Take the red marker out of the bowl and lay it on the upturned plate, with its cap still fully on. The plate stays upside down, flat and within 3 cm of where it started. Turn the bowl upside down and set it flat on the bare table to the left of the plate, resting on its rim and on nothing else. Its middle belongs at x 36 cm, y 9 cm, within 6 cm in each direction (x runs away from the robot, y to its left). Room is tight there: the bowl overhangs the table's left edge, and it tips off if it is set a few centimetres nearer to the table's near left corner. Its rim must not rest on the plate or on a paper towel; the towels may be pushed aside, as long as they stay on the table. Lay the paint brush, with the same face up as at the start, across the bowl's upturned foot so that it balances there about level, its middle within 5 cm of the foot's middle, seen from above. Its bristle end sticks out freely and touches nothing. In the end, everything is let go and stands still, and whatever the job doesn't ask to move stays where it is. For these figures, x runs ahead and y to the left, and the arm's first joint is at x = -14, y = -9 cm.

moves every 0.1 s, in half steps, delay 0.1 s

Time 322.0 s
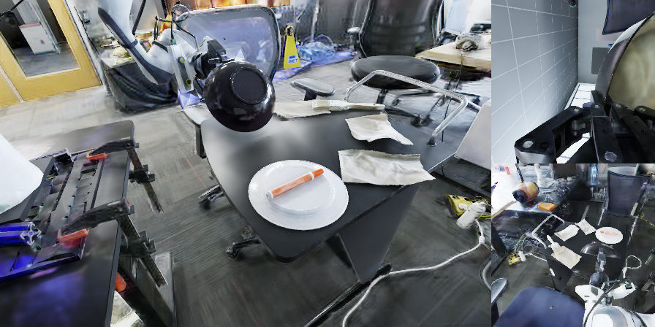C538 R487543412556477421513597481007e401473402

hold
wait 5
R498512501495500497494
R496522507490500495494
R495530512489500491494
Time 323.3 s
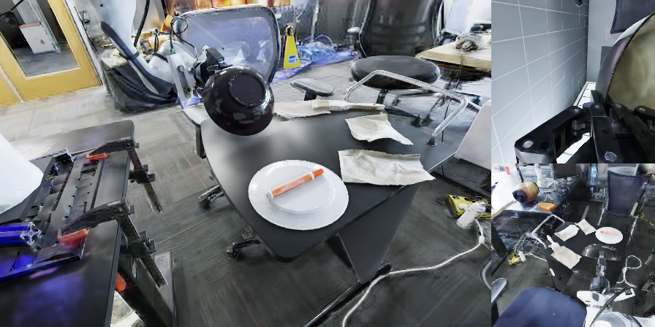C538 R485546413556470423517595475007e400480403

R502512514
R501502516499502498514
R497496518501502498514
R490508528507502504529
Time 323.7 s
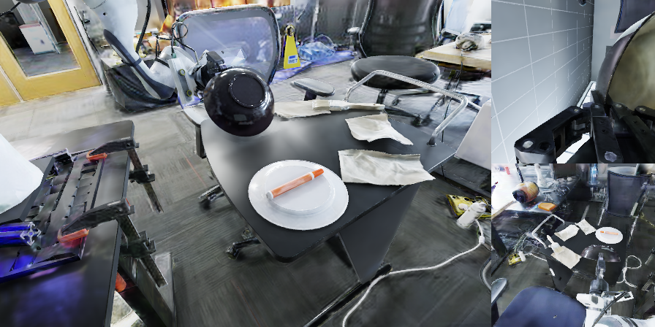C538 R485546414555466424519594472016e400484403

R482532537515500510520
R475560541524500518531
R471582542532502522525
R473602535538502528529
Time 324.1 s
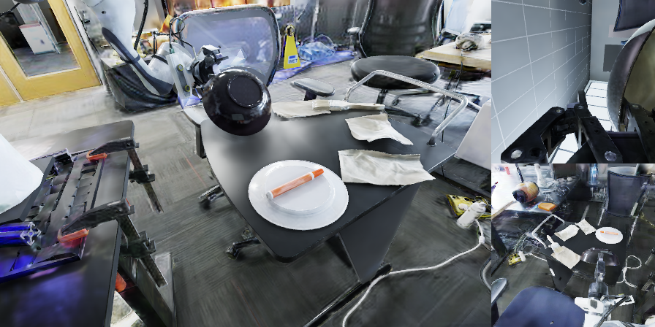C538 R483546419557470423518595476041e399484403

R480616531543502531520
R490620522545504531521
R493620512546506530512
R498612507543506527513
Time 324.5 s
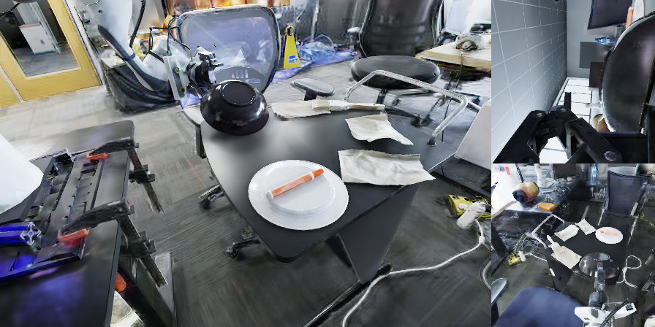C538 R479557423560486421507599488070e399484403

R499606502540506523505
R498594501535508519500
R494584500530508516500
R492574500524508512500
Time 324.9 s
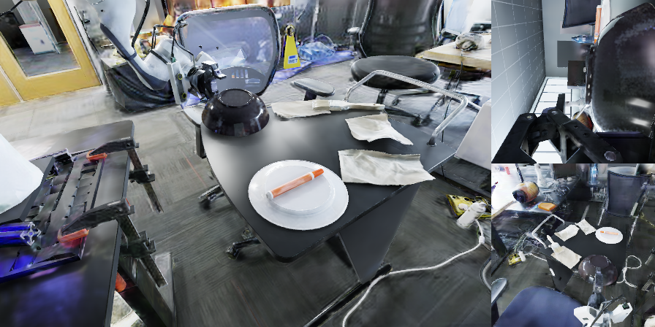C538 R480567423561500421498600498079e401484402

R492568502521506508500
R492566502519506507500
R495568504517506508500
R495568504517506508500
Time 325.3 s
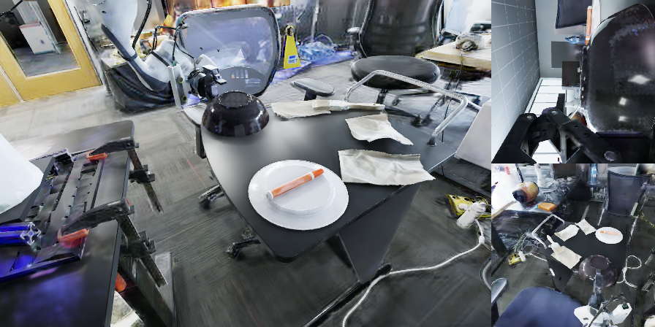C538 R480571423561503420497600501079e402485402

R495566506517506508500
R497558505517508508500
R497552505517508508500
R497546505516508506500
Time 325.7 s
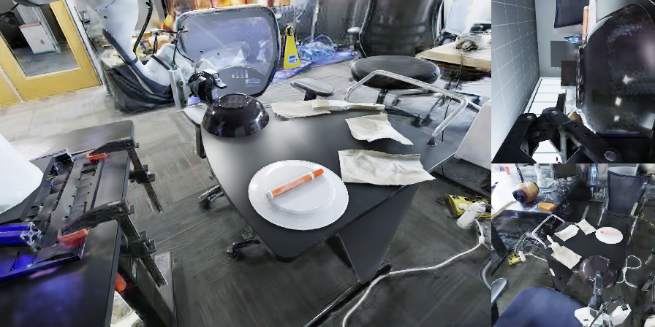C538 R480574423561503421496600501079e402488402

R495544506516508506500
R495542504516508506500
R493542504516508506500
R495536504514506506500
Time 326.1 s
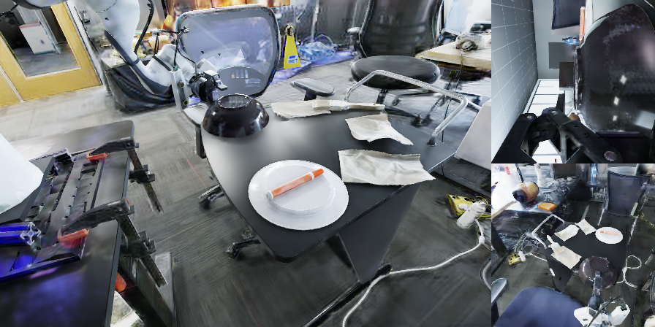C538 R480575423560505420496600503079e403489402

R497528505512502505500
R499522502507500502500
R498514499
R498508499
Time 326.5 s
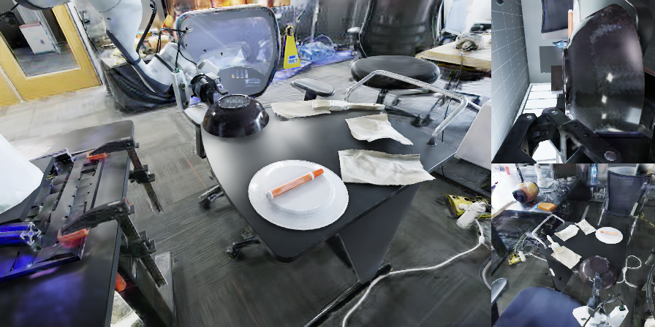C538 R479579424558510419494599508079e404489401

hold
hold
hold
R500496500
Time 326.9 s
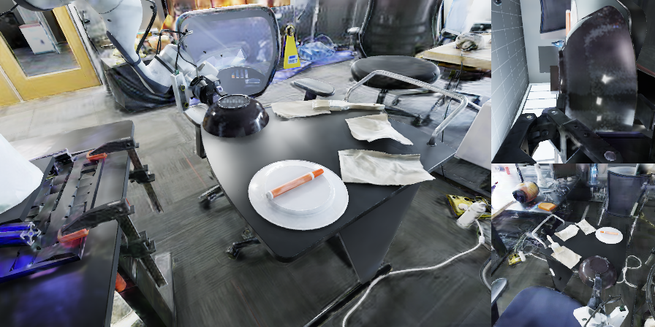C538 R479580424558510419494599509079e404490401

R500496500
R500496500
R500496500
R500496500
R500496500
R500496500
R500496500
R502496499
R502496499
R502496499
R502496499
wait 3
R484498517499492502500
R467500535499484502500
R441492570502472501500
R422482596502462501500
R457432581518474503500
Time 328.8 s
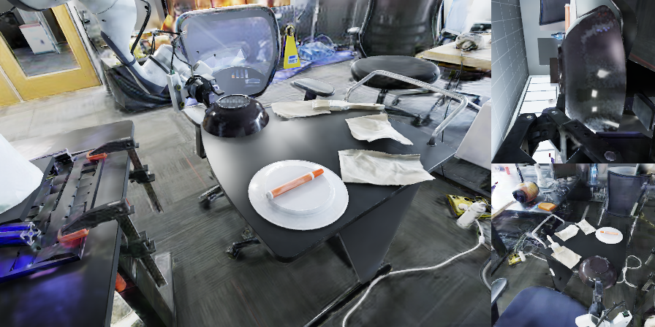C538 R475580429564511424494599509079e400488402

R499386554531492505500
R556358521547512509500
R598348498558524514500
R624390474568532517500
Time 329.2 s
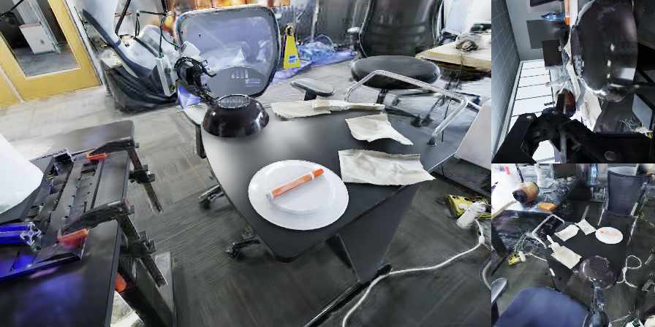C538 R475563442569523431493597525079e398472401

R631438457572534518500
R631482449572534518500
R629510449572532516500
R626522454571532514500
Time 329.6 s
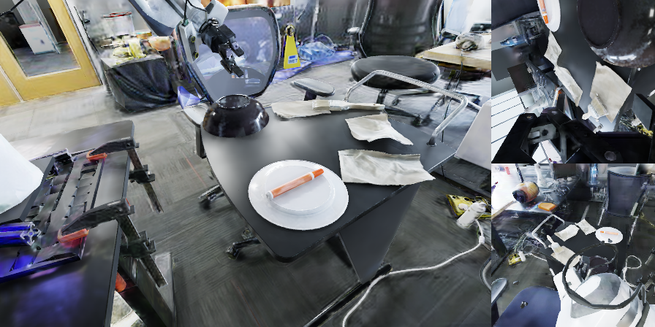C538 R496554438557549434491583554079e411453395

R627522462571532514500
R628518466571534514500
R631514471571534514500
R632512475571532514500
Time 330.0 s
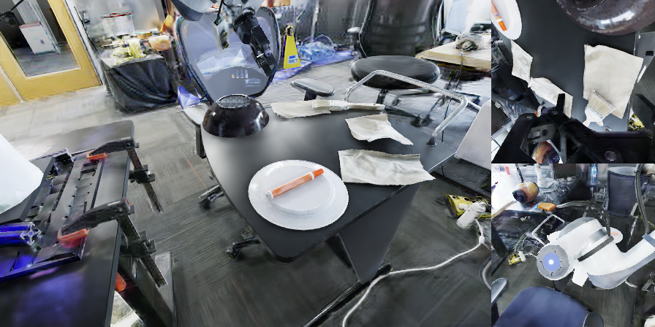C538 R518557431543573448497559581079e425446386

R634514479572532516500
R634514481572530516500
R640512486572528516500
R631522492564524512500
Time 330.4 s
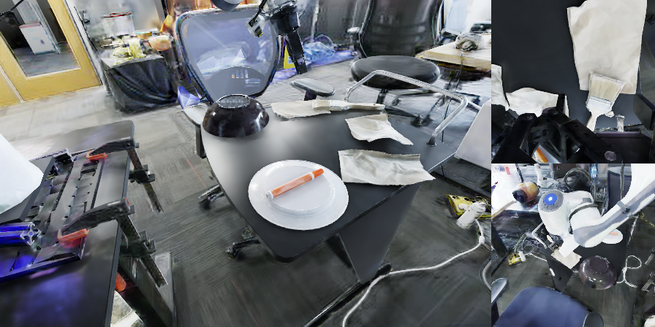C538 R539559425531591471510527596079e439445375

R623538499555520511500
R588558509538512508500
R560574520522506504500
R533562528511500503500
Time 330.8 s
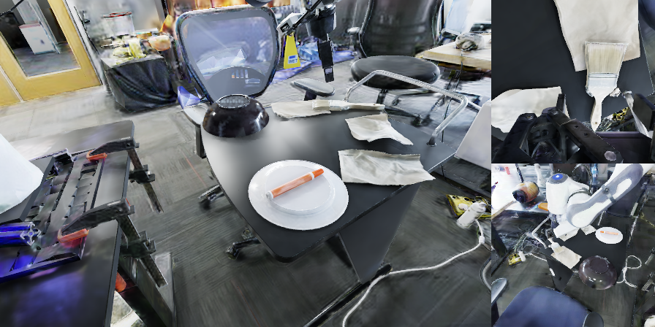C538 R555563420525597491520504598079e449448366

R520542532507498502500
R515520529506498500500
R517504522
R517500516
